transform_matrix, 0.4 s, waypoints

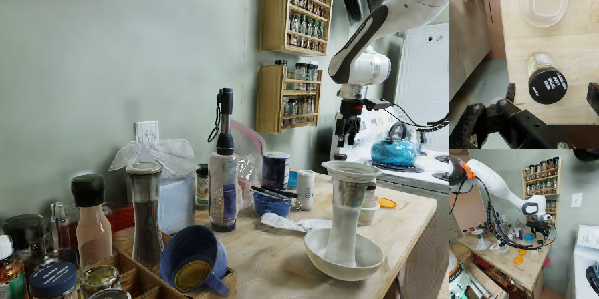R 512 -350 144, 4 1 -100, 6 100 1, 77. Camera 110 716 339, 68 -71 -21, -72 -69 2
matrix: -0.997 0.062 0.042 0.512 0.062 0.998 0.007 -0.350 -0.041 0.010 -0.999 0.144; gripper: 0.077

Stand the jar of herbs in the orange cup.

matrix: -0.996 0.085 0.001 0.527 0.085 0.996 -0.004 -0.351 -0.001 -0.004 -1.000 0.149
